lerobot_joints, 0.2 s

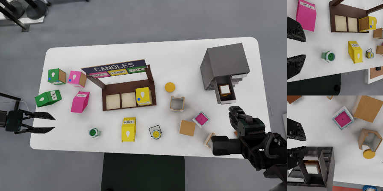R joints -79 -105 98 -129 5 17 33, 412 -426 176, 57 8 -82, 81 11 57, 13. L joints 61 89 43 -105 35 -2 -61, 348 317 157, 2 -64 -77, -100 -4 0, 30. Camera 305 -201 861, 24 16 -96, 4 -99 -15
{"right_j1.pos": -79.0, "right_j2.pos": -105.4, "right_j3.pos": 98.0, "right_j4.pos": -129.3, "right_j5.pos": 5.3, "right_j6.pos": 17.2, "right_j7.pos": 32.6, "right_grip.pos": 14, "left_j1.pos": 61.2, "left_j2.pos": 88.7, "left_j3.pos": 42.7, "left_j4.pos": -105.1, "left_j5.pos": 35.3, "left_j6.pos": -1.9, "left_j7.pos": -61.4, "left_grip.pos": 31}

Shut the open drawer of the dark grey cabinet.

{"right_j1.pos": -79.0, "right_j2.pos": -105.4, "right_j3.pos": 98.0, "right_j4.pos": -129.3, "right_j5.pos": 5.3, "right_j6.pos": 17.5, "right_j7.pos": 32.6, "right_grip.pos": 13, "left_j1.pos": 61.2, "left_j2.pos": 88.7, "left_j3.pos": 42.7, "left_j4.pos": -105.1, "left_j5.pos": 35.3, "left_j6.pos": -1.9, "left_j7.pos": -61.4, "left_grip.pos": 32}
